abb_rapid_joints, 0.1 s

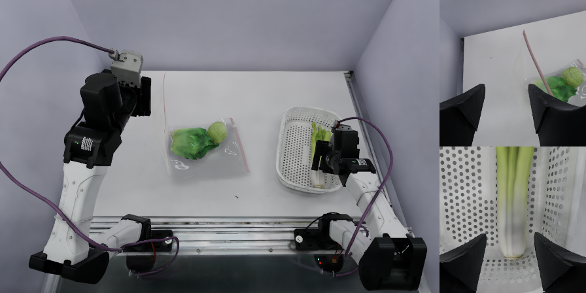R joints -1 53 35 -34 6 8, 235 -320 102, 60 -11 -79, -19 -98 -1, 60. L joints -14 59 86 -45 -9 6, 296 264 412, 95 -8 -30, -12 -98 -14, 55. Camera -196 51 972, 50 -1 -86, -1 -100 0
T_ROB_R: MoveAbsJ [-1.2,52.9,34.6,-34.0,5.6,8.4], vmax, fine, tool0;
T_ROB_R: g_MoveTo 59.7;
T_ROB_L: MoveAbsJ [-14.4,59.1,86.3,-44.5,-9.4,5.8], vmax, fine, tool0;
T_ROB_L: g_MoveTo 55.2;

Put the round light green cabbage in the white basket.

T_ROB_R: MoveAbsJ [1.9,52.8,43.7,-46.8,4.7,8.2], vmax, fine, tool0;
T_ROB_R: g_MoveTo 60.4;
T_ROB_L: g_MoveTo 56.0;
